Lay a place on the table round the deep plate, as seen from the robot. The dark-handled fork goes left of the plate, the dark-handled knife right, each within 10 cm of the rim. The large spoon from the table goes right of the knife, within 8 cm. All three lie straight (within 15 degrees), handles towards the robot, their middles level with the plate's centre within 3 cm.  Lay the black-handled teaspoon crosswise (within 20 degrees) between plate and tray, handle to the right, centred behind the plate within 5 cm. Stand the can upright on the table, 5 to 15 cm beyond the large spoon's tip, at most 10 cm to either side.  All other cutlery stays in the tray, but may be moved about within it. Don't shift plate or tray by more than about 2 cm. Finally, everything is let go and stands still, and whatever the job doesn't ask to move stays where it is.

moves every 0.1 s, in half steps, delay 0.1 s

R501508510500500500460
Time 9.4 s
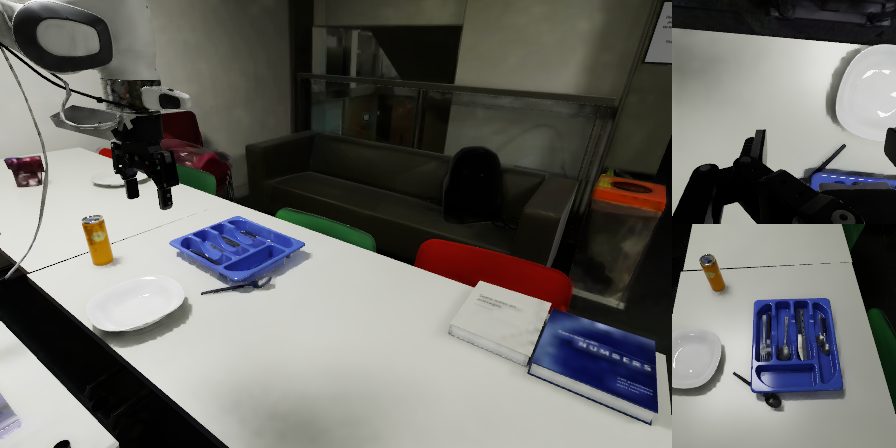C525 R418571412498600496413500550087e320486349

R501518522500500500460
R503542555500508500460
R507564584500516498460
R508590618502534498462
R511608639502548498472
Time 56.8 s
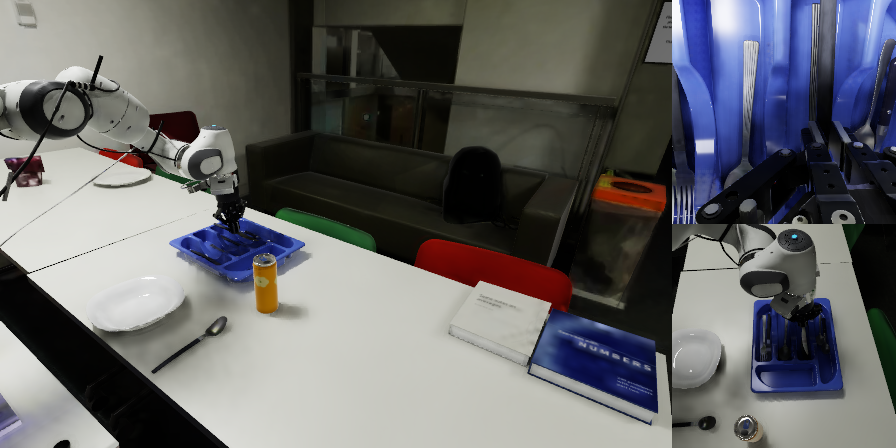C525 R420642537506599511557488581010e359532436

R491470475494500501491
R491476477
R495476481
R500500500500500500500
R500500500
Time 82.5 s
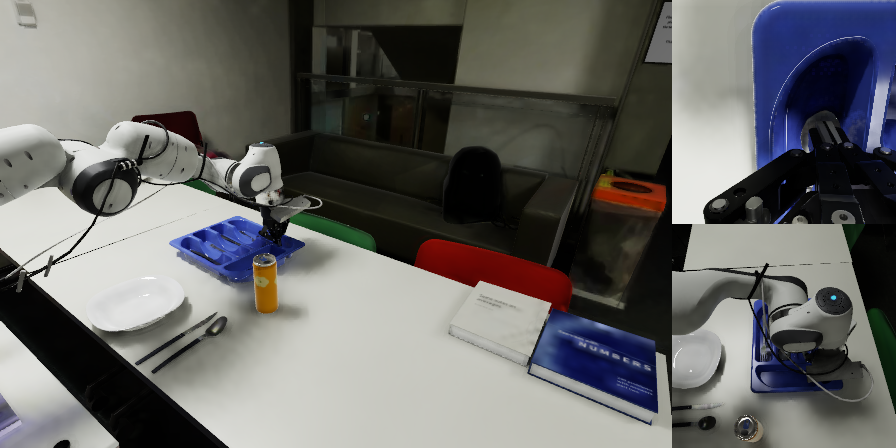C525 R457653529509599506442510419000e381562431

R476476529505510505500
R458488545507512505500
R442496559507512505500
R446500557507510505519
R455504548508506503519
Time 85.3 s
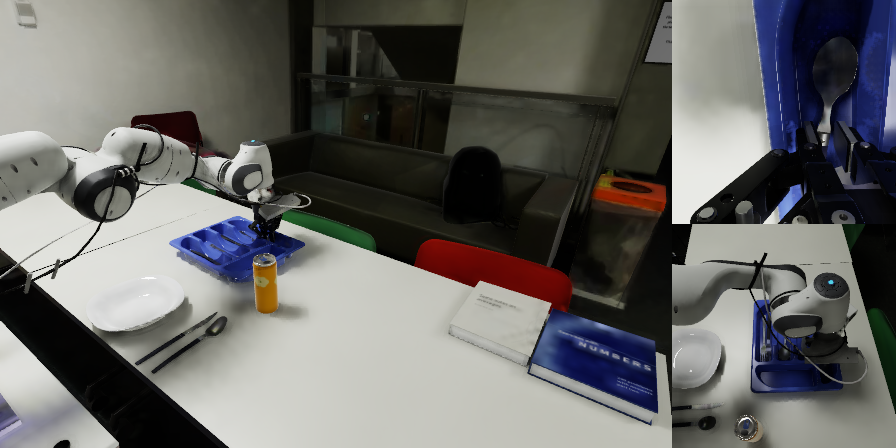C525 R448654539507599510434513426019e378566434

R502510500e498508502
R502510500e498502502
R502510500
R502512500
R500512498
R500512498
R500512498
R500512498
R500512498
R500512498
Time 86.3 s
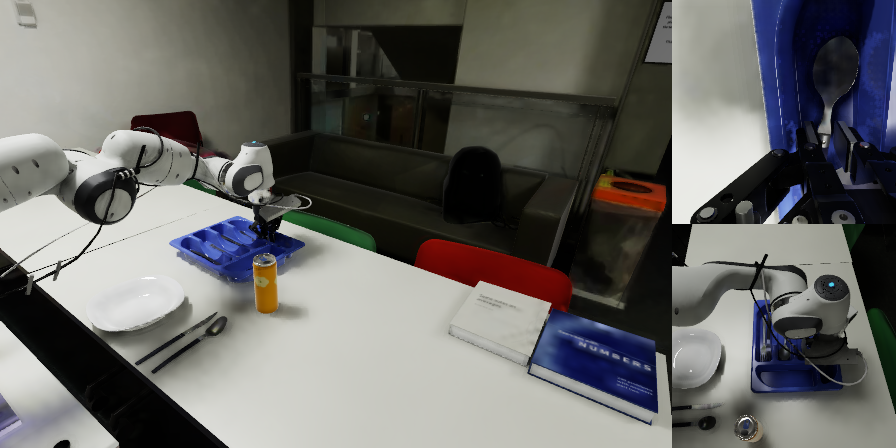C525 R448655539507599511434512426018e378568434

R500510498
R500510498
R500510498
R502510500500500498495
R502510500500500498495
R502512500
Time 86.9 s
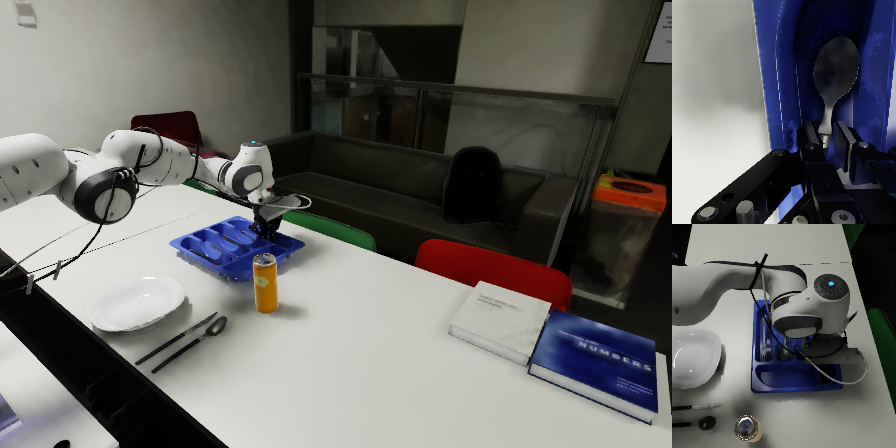C525 R448655539507599510434513426013e377568434

R502508500
R502508498
R502508498
R502508498500500498487
R500508498500500498487
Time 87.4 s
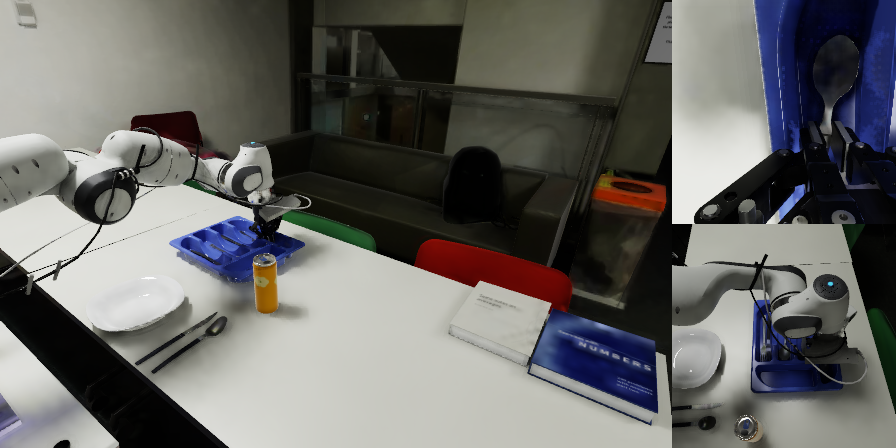C525 R449655539508599511435513426013e377568434

R501508496498502500488
R501506496498502500488e500500500
R501506496498502500488
R501506496
R501506496
R501506496
R501506496
R501506496
R501506496
R501506496
R501506496
R501506496
R501506496
R501506496
R501506496
R501506496
R501506496
R499498494
R497490492
R495470489500506502490
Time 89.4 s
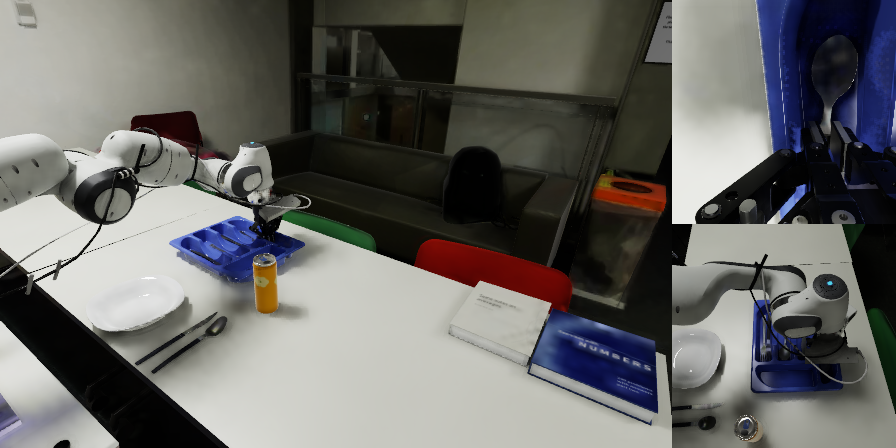C525 R449655539508599511435514425011e377566434

R492450485500510502490
R492418485500510502490
R492388485500510502490
R494386485500508502490
R494398485497506504490
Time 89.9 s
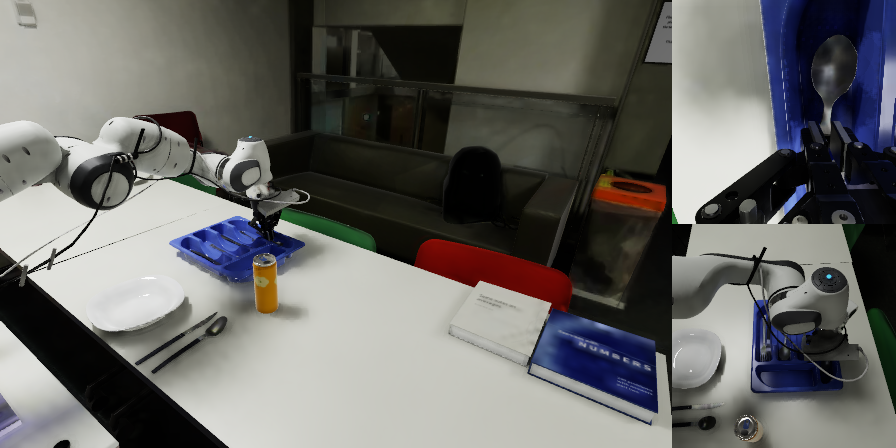C525 R449649539510599512434515426011e378560434

R492432483497506504490
R488458482497506506490
R488474484497506506490
R490476486497506506490
R493474489497506504490
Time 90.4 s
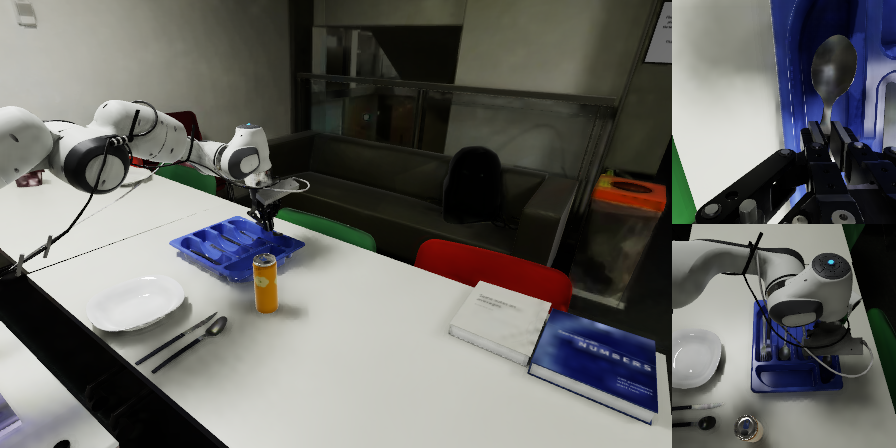C525 R448641539510599511434515426011e378552433

R493470491499506504490
R495472491499506504490
R493478493
R495488493
R494498497
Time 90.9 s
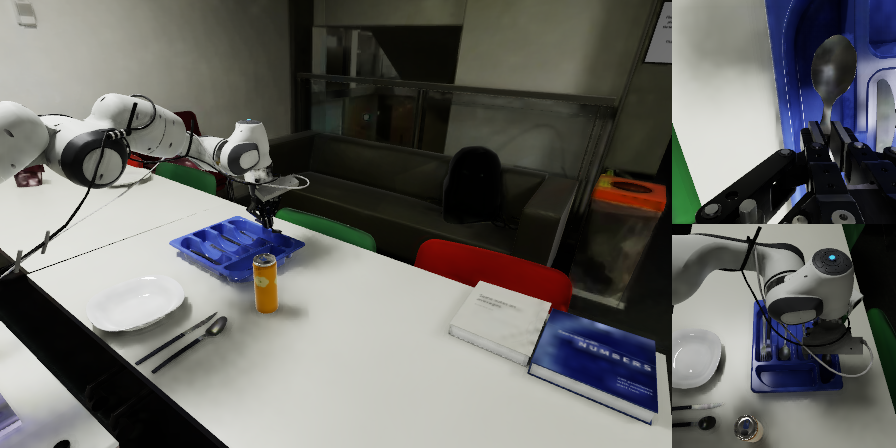C525 R448637537509599511432514428011e378549432

R496506501
R497508504
R499506504
R501502504
R503502505
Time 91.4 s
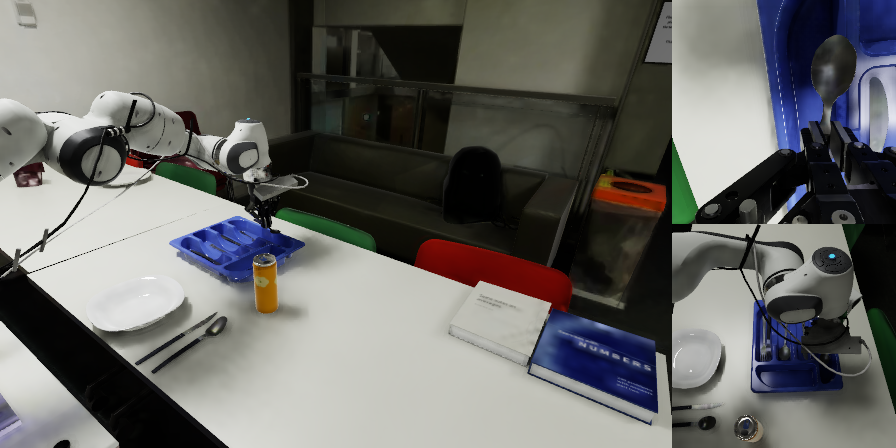C525 R447638537508599510431513428011e377548432

R503502505
R503502505
R503502505
R503502505
R503502505
R503502505
R505502505
R505502505
R503502505
R504502503
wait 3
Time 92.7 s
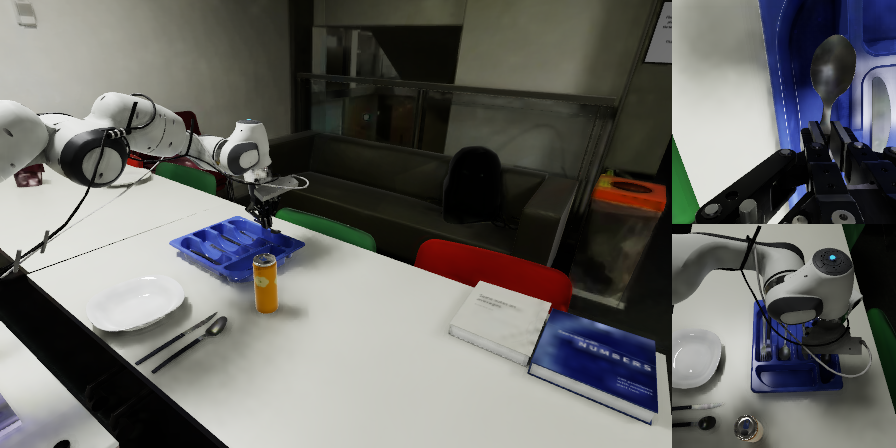C525 R448638537508599511431513429011e378548432

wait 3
R493500491
R484498482500502500490
R466498455500522502490
R445494428499542506490
R430486404499576510490
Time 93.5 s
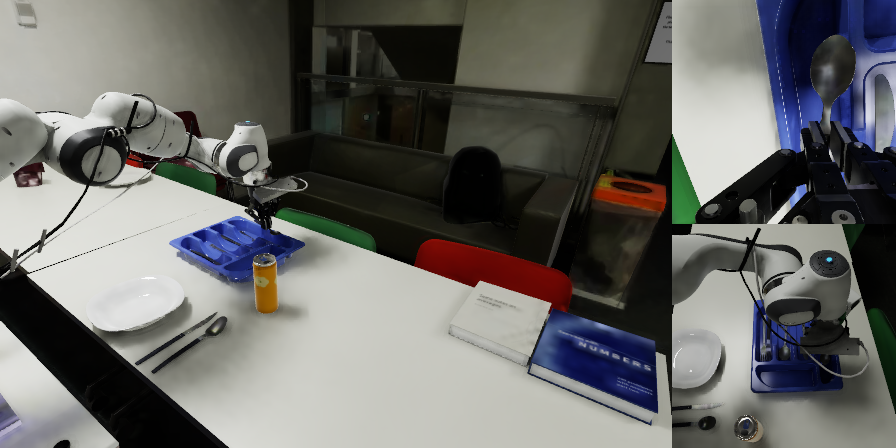C525 R446640537508599512428515432011e377546431

R423480385500600514490
R424476377500618516490
R426476375500628516490
R432478380498632516490
R435480386500636514490
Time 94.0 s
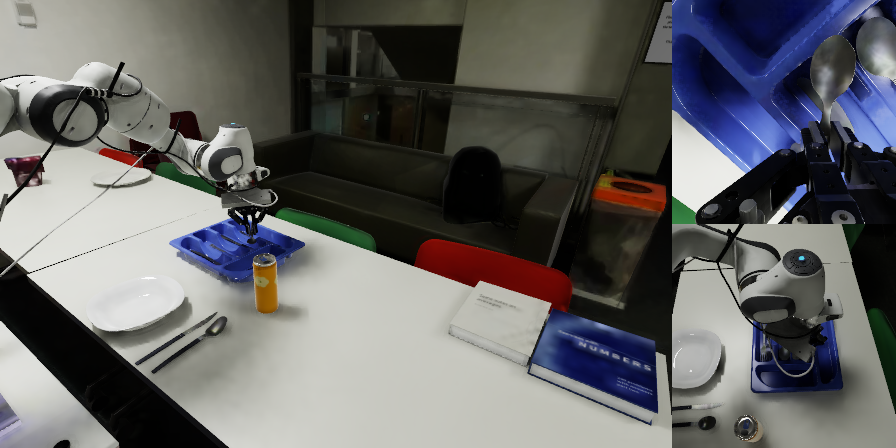C525 R435639524506599509400506495011e371528427

R438480395500636512490
R441480399500636512490
R441480401500636512490
R443480401501638510490
R445480402499638510490
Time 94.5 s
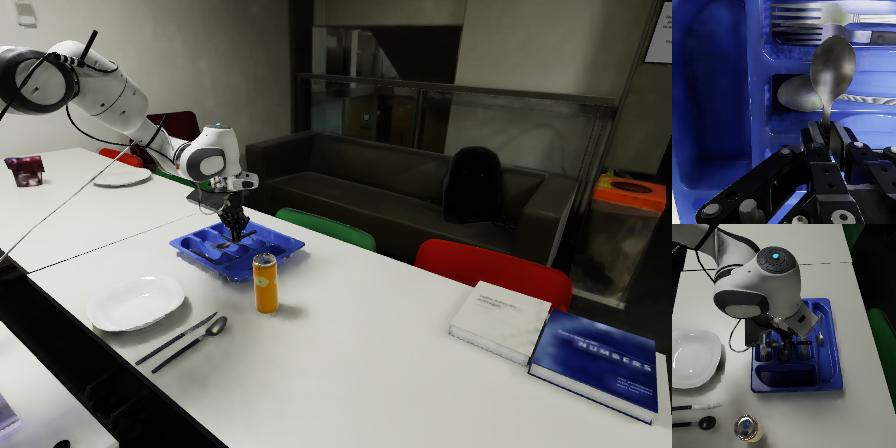C525 R426639513504600505423500564011e363517425

R443480401499638510490
R439480401499638508490
R437480399499638508490
R428482389499634506490
R421484380499632506490
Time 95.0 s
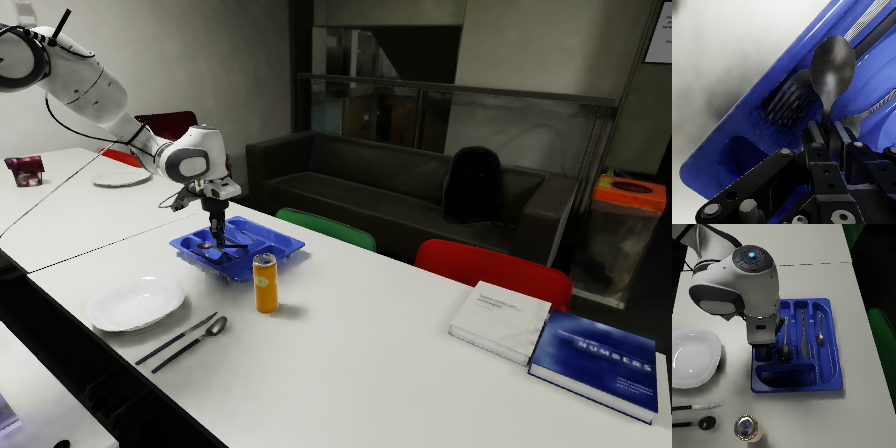C525 R418639501502600501496499600011e354510423

R415496371501608504490
R411506369501584504490
R426528389501556504490
R443546414501538504490
R466560441503526505490
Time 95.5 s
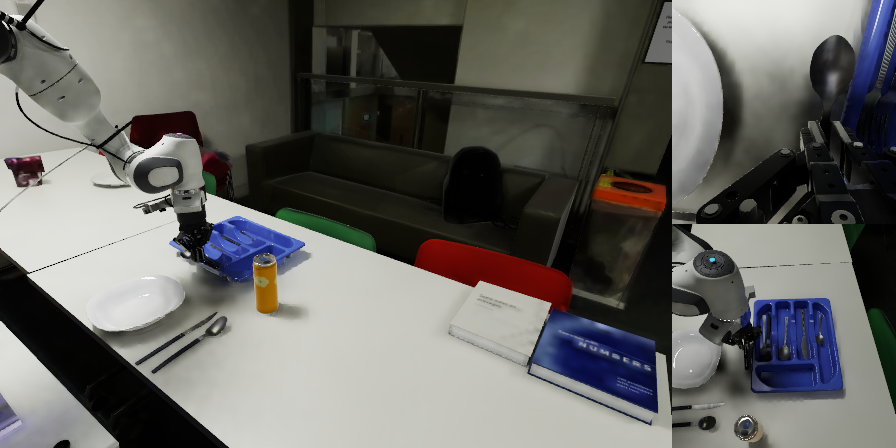C525 R405643484501600499549500587011e346503419

R481568461502520502490
R492560473502516502490
R497552479502512502490
R500534482502510502490
R504520484502508502490
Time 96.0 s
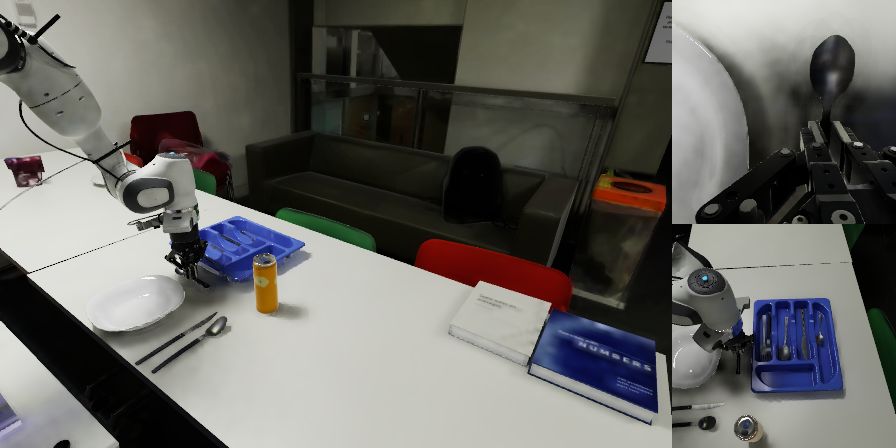C525 R402653481501600499555500584011e346505421

R504508488502506502490
R503504490502506502490
R503502490504506503521
R504502488504506503521
R504500488502506502521
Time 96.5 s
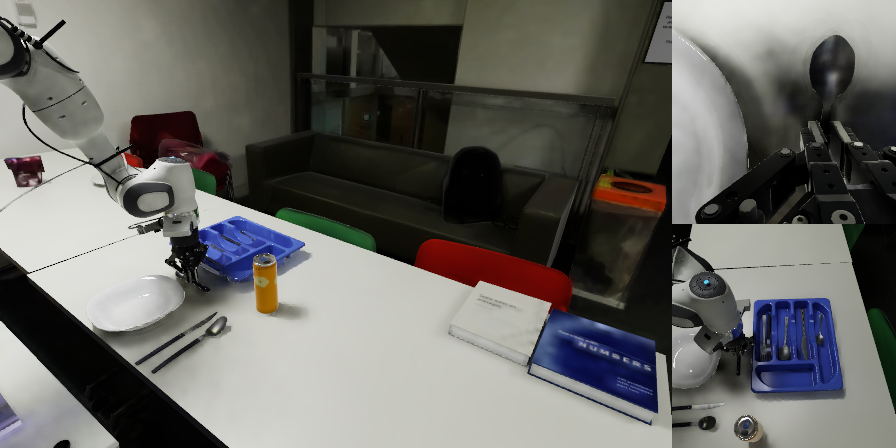C525 R402655481501600499555500583016e347507423

R504500486502504502512
R502500486
R500500488
R497500492
R495498495
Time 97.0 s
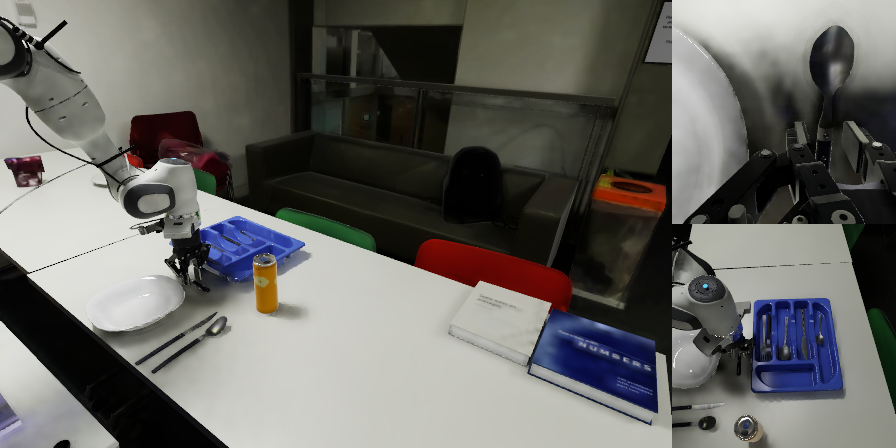C525 R403655480500600500557500582032e348507422

R496498497
R496496499
R498496500
R498494500
R498494500
R498494500
R498494500
R498496498
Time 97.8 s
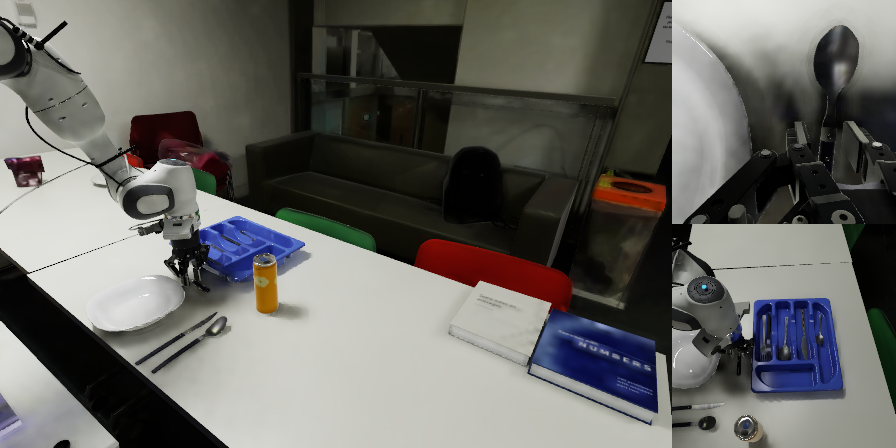C525 R403656479500600500557500582032e348507422

hold
hold
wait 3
R500488500
R500476500
R500442502
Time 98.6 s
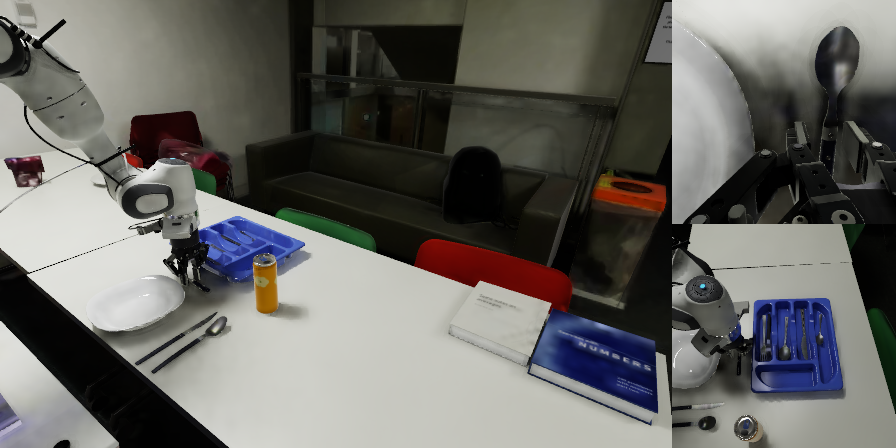C525 R402655479500600500557500582032e347506421

R500410500
R500394516
R497390534495504503500
R500414577487508506492
R508438616480512511492
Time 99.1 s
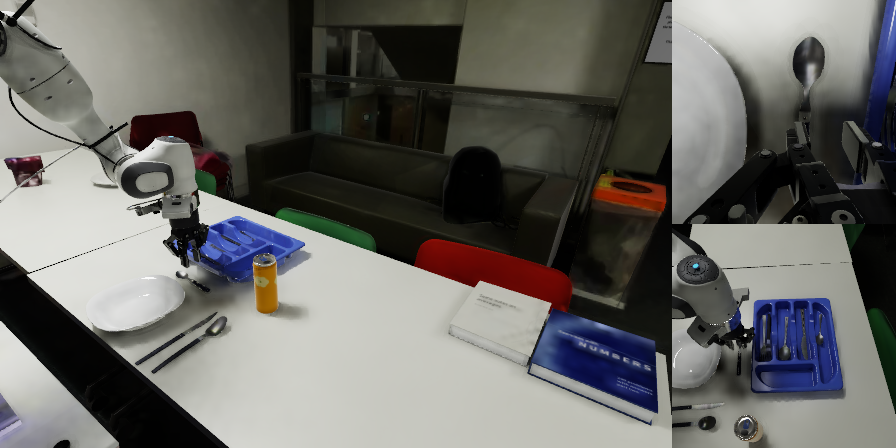C525 R403640484499600503556498583031e345501416

R519480642474514511494
R529520655471516508500
R531572631473512504500
R528612607480510501500
R521624565484508500500
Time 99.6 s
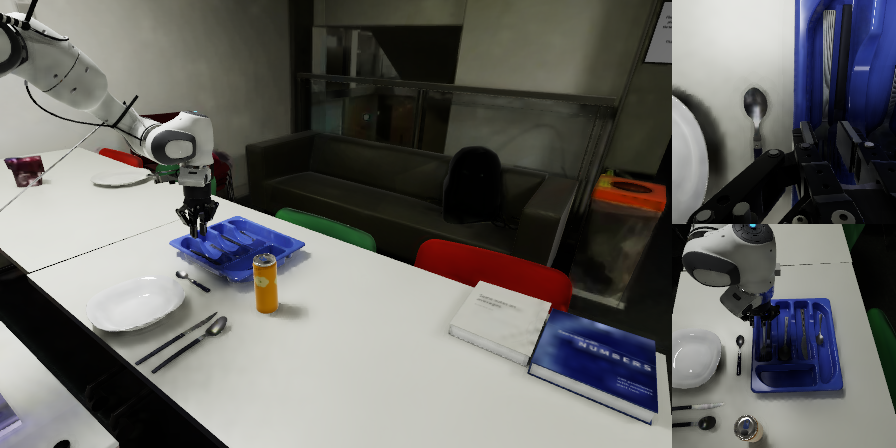C525 R402633506492600495559509580024e346509424

R517616535488508500500
R512588518492506501500
R510562514494506499500
R508536513496506499500
R508522515498506500500
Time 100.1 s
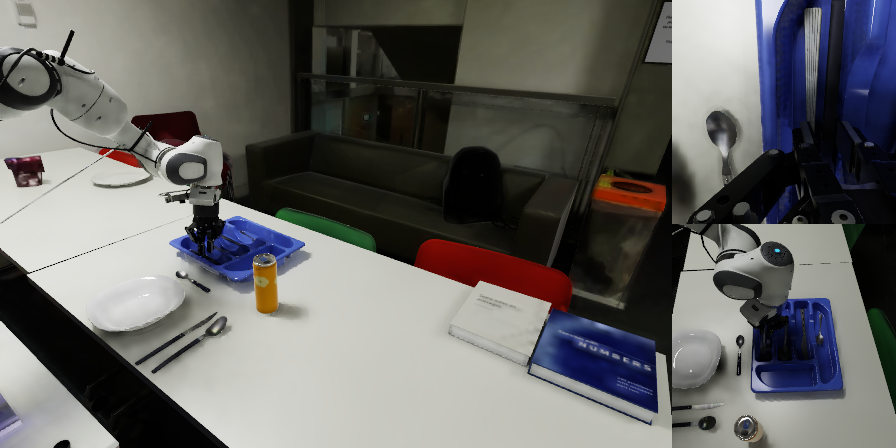C525 R404649509491599489560514579024e349522434

R508516515498506500500
R506516513498506500500
R507518511
R505518509
R503518508
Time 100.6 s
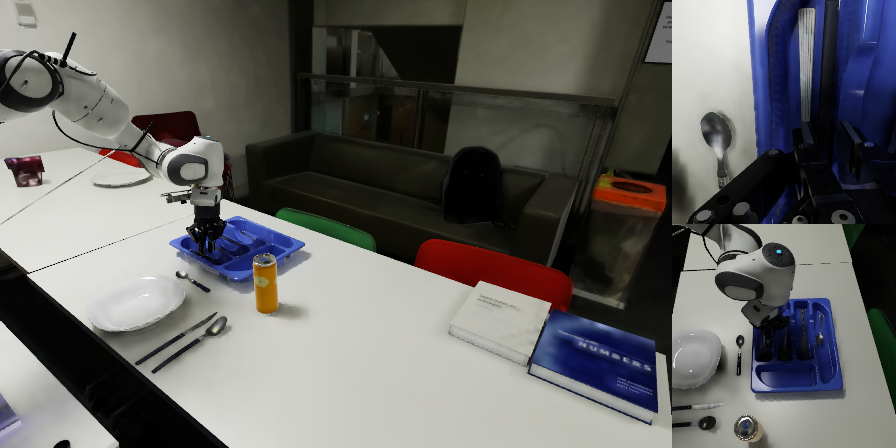C525 R404649510491599490560513579024e349523435

R503512506
R502506502
hold
R498496498
R498494498
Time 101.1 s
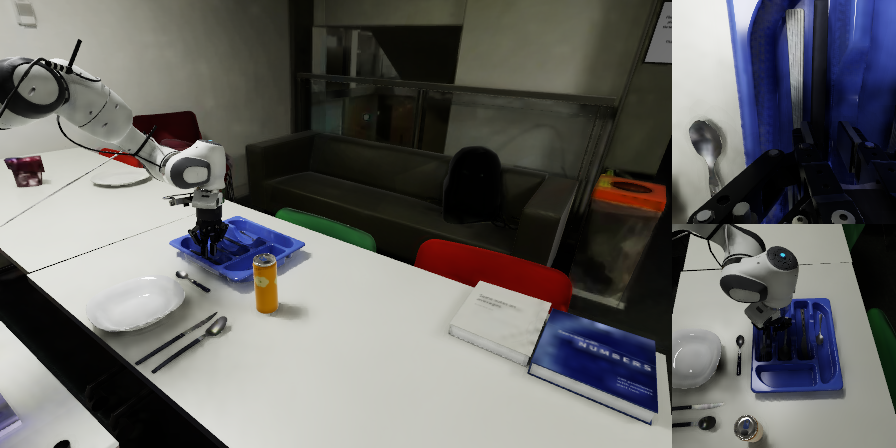C525 R405652512491599489562514577024e350526436

R499494496
R499496496
R499498496
R499498496
R499498496
R499498496
R499498496
R499498496
R499498496
R499498496
R499498496
R499496496
R499496496
R500496498
hold
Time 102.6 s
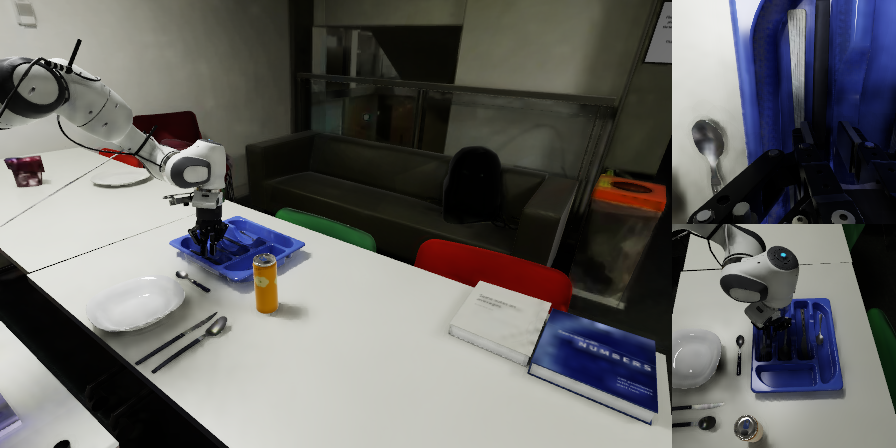C525 R405652511491599489562515577024e350525436

hold
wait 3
R500508500
R500514500500496498500
R500518500
R501520504
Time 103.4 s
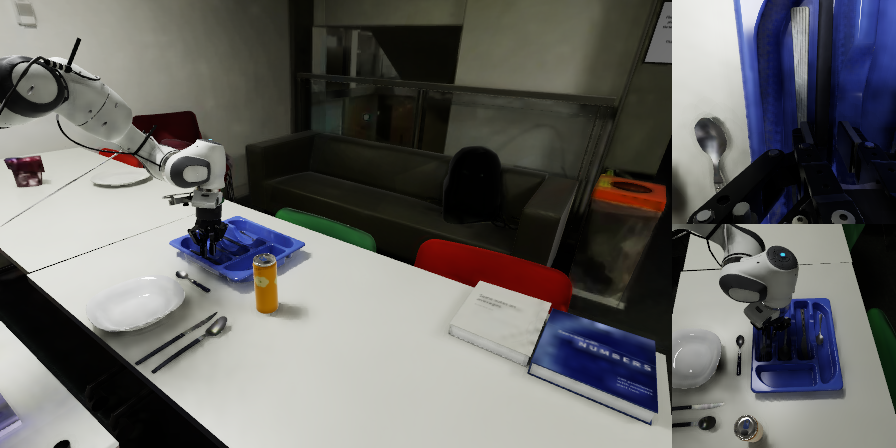C525 R405652511491599488562515577024e350525436

R503522506
R505522509
R507524509
R507524509
R507524511
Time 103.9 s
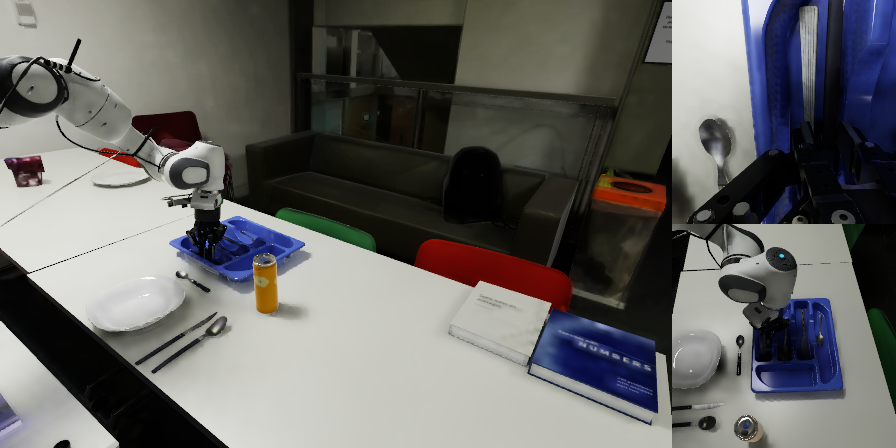C525 R404653510490599487562516577024e350525436

R507524511
R509522511
R509522509
R509520509
R509520511
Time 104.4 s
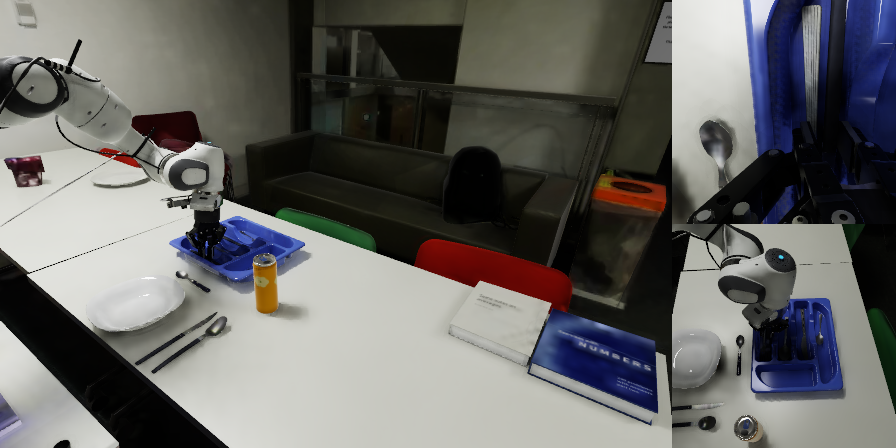C525 R403653509490599487562516577024e350525436

R509518511
R508518513
R508518513
R507516511
R505512509
R505510507
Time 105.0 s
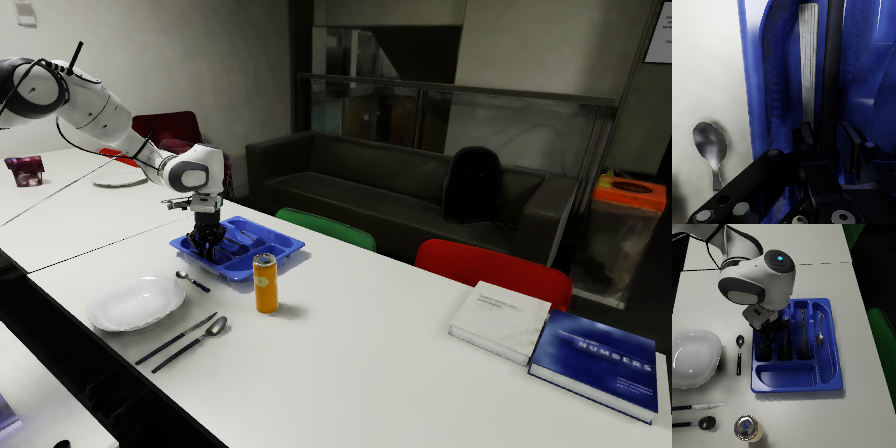C525 R404654510492599488561515578024e350526437

R505510507
R503510506
R503510506
R503510505502502500493
R503510505502502500493
R503510505502502500495
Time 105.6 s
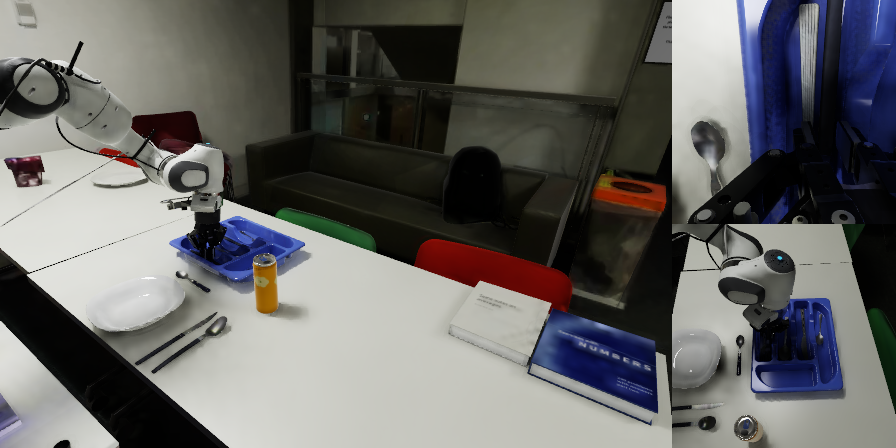C525 R404654510492599489561514578017e350526437

R502512502
R502512502500502500483
R502512502500502500483
R502512500500502500483
R502512500500502502489
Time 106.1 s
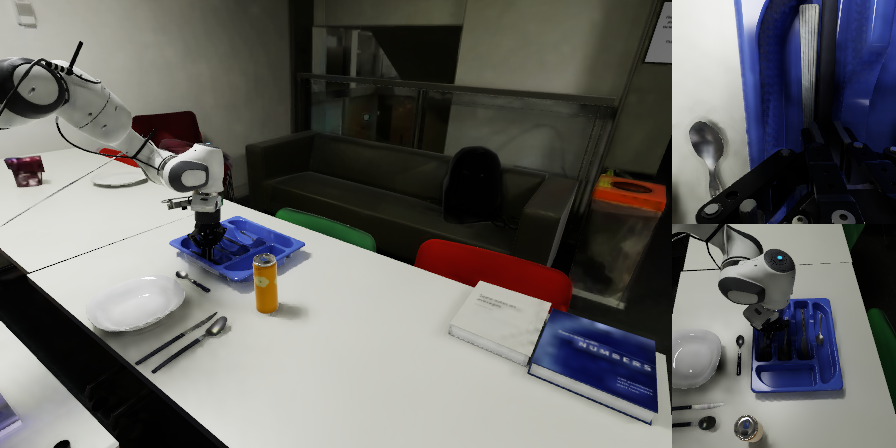C525 R404654510492599489561514578011e350525436

R502512500500502502489
R502512500500502502489
R502512500
R502512500
R502512500
R500512500
R502512500
R500512500
R500512500
R500512500
R500512500
R500512500
R500512500
R500512500
R500512500
R500512500
R500504498
R499496496
R497478492
R495460489
R494426487
R494394487
R490388485
R487396480
R485424474
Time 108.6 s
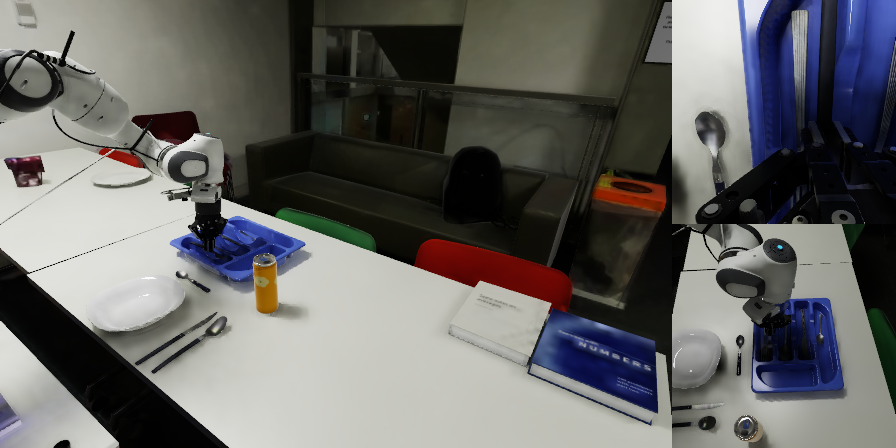C525 R405646512493599491561512579011e349522435

R486450470494502503490
R486468470494502503490
R488474472494502501490
R487472474494502501490
R489470476494502501490
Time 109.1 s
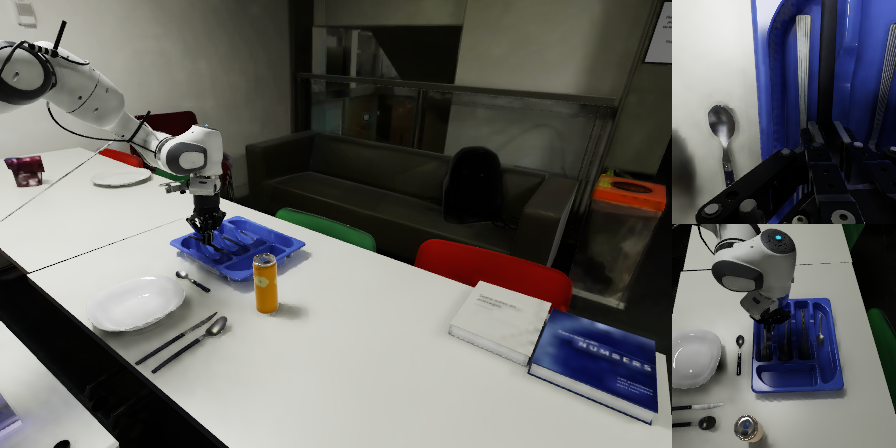C525 R405641512492599491560512579011e348519433

R491472479
R492478485
R495488491
R499498496
hold
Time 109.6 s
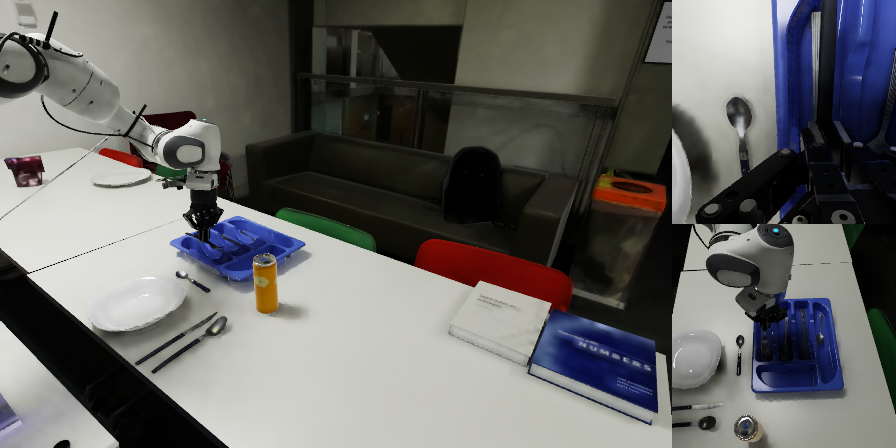C525 R403637509492599489561514578011e347516431

R502506502
R501506504
R503504506
R503504506
R503504505
R503504505
R503504505
R503504505
R503504505
R503504505
R503502506
R503502506
R503500505
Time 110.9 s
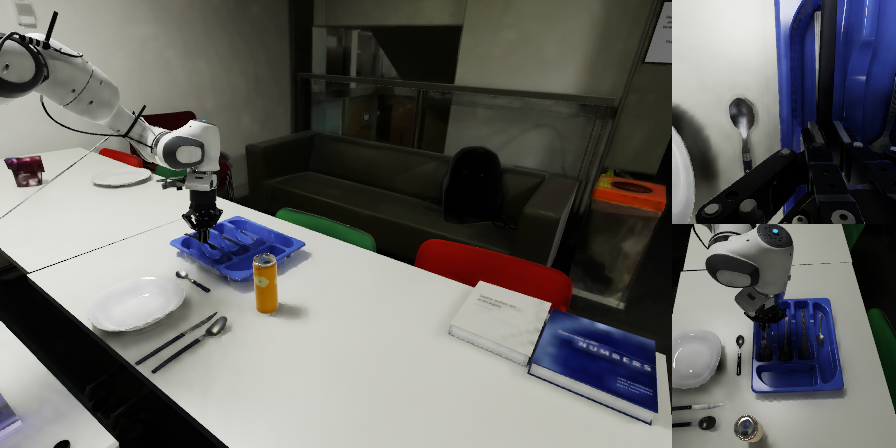C525 R403638508491599488561514578011e347516431

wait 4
R491500493
R482500485502498500490
R454498465504482503490
R427496444506468503490
R399490424512436504490
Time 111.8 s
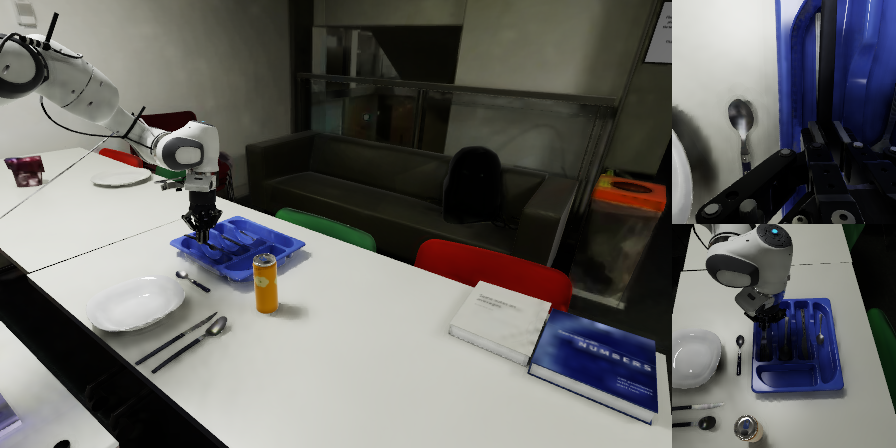C525 R402639508492599488559514580011e346515430

R379482409515410506490
R372476402517390508490
R375474398517380508490
R381474397517374506490
R385474399517372506490
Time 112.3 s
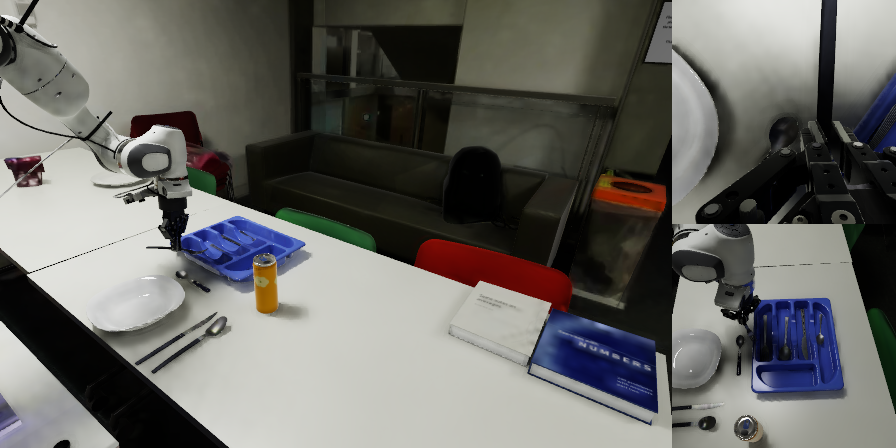C525 R385640497496599491507510599011e340504421

R383476397518372504490
R381476397516372502490
R376486390514386502490
R370496385512398500490
R387522396510428501490
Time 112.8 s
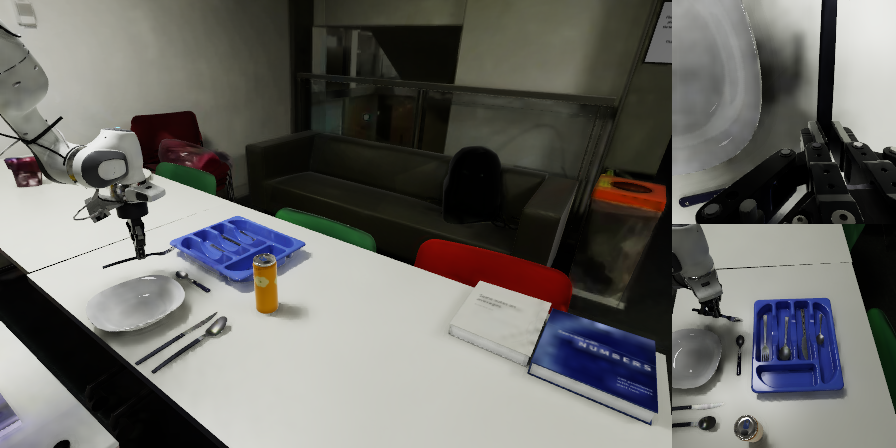C525 R365639483500600496437503578011e337494407

R405546410508452501490
R442562438506472501490
R469570459504482501490
R487562478504488501490
R495552489504492501490
